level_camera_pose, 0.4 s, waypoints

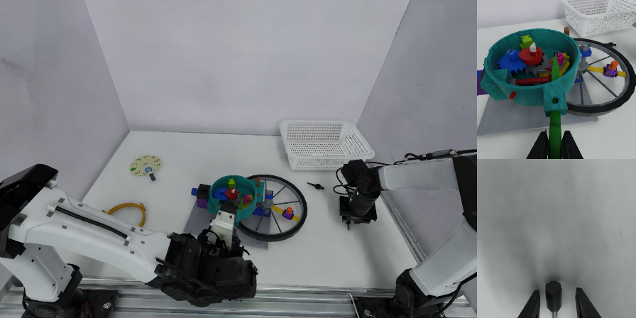R 388 647 439, 13 98 16, 97 -9 -24, 33. L -9 512 304, 26 44 86, 95 1 -30, 10. Camera 666, 2 66 75, 100 -2 0
R597662360513598516597491476033 L498628326526544586595501470010

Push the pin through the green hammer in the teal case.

R597662361511598517597493477033 L498628326526544586595501470000
